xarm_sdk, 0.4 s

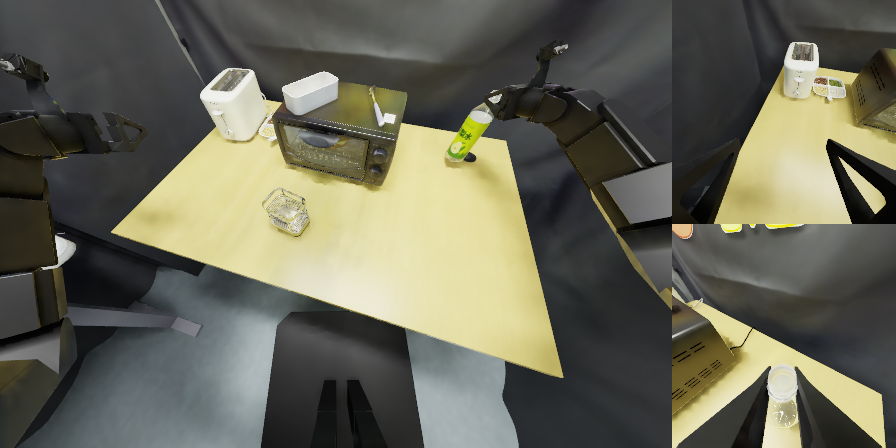R 766 -406 226, 90 27 -34, 29 -96 0, 25. L 598 493 247, 87 -2 -50, -2 -100 0, 100. Base. Camera 218 22 500, 50 0 -87, 0 -100 0
right.set_servo_cartesian([766.4, -405.6, 226.3, 179.6, -70.3, 17.0])
right.set_gripper_position(214)
left.set_servo_cartesian([597.6, 492.9, 246.9, 179.8, -59.9, -0.9])
left.set_gripper_position(847)
base.move(0.0, 0.0, 0.0)

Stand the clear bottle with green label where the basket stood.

right.set_servo_cartesian([750.5, -456.7, 215.2, 179.5, -70.7, 14.2])
right.set_gripper_position(175)
left.set_servo_cartesian([597.8, 492.6, 246.8, 179.6, -59.9, -0.8])
left.set_gripper_position(850)
